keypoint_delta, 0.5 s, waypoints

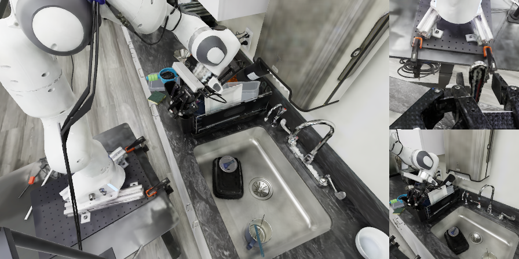R -81 607 541, -61 72 -32, -57 -12 81, 40. Camera 841, 0 80 60, 100 0 0

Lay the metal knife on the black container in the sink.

R506508502496502508502500500
